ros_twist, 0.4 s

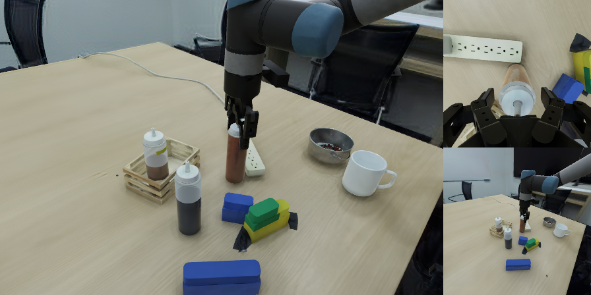R 588 279 131, 0 0 -100, -94 34 0, 69. Camera 194 640 473, 64 -51 -58, -60 -80 4

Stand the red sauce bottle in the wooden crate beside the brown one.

twist: {linear: {x: -0.003, y: 0.000, z: -0.003}, angular: {x: 0.00, y: 0.01, z: 0.00}}
gripper: {position: 0.026}
